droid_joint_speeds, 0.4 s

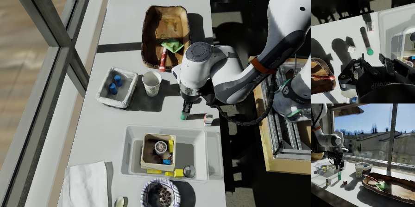R joints 2 8 8 -143 -3 149 22, 456 84 111, -4 -1 -100, 18 98 -1, 57. Camera 560 485 904, 3 -46 -89, -100 -7 0

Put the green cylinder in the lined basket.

[0.01, -0.01, -0.01, -0.01, 0.00, 0.03, 0.01, 0.35]
